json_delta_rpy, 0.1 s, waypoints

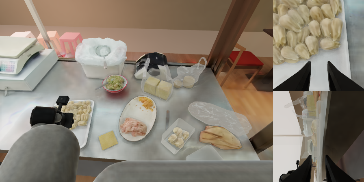R 225 -285 6, 91 41 0, -1 0 -100, 21. L 429 393 102, 48 -1 -88, -2 -100 0, 25. Base. Camera 65 61 681, 71 0 -71, 0 -100 0

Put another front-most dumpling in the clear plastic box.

{"right": {"position": {"x": -0.4, "y": 0.1, "z": -0.5}, "rotation": {"roll": -0.1, "pitch": 0.3, "yaw": -0.2}, "grip": 0.24}, "left": {"position": {"x": -15.1, "y": 84.1, "z": -6.0}, "rotation": {"roll": 0.0, "pitch": 0.4, "yaw": 0.6}, "grip": 0.29}, "base": {"forward": -0.1, "left": 0.3, "turn_left": 0.0}}
